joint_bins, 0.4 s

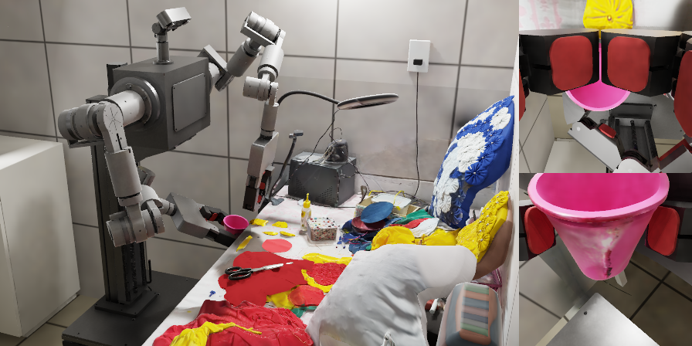R joints -78 89 138 100 130 81 100, 196 121 -54, 52 68 -51, 67 -70 -26, 56. L joints -47 109 -156 90 26 64 -80, 268 111 47, -17 2 -98, -2 -100 -2, 1. Camera 939 -1679 890, -32 88 -34, 94 34 0

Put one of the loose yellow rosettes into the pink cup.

128 128 128 128 128 128 128 109 135 130 132 121 131 130 131 0
